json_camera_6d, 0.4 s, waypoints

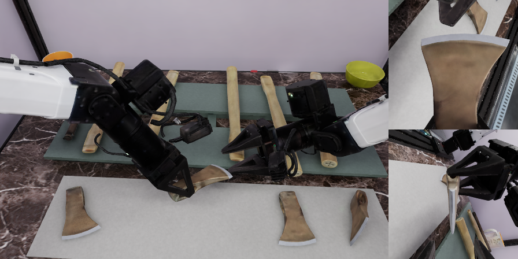R 74 60 568, -94 33 -3, -31 -90 -32, 43. L -20 104 526, 58 69 42, 44 17 -88, 35. Camera 562, -1 -71 -70
{"right": {"position": [0.074, 0.060, 0.568], "rotation": [0.134, 0.293, -0.947, -0.306, -0.896, -0.321], "gripper": 0.043}, "left": {"position": [-0.020, 0.104, 0.526], "rotation": [0.685, -0.699, 0.207, 0.440, 0.170, -0.882], "gripper": 0.035}}

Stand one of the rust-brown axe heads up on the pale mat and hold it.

{"right": {"position": [0.023, 0.086, 0.543], "rotation": [0.138, 0.294, -0.946, -0.299, -0.898, -0.323], "gripper": 0.042}, "left": {"position": [-0.021, 0.104, 0.528], "rotation": [0.686, -0.697, 0.210, 0.444, 0.172, -0.880], "gripper": 0.000}}
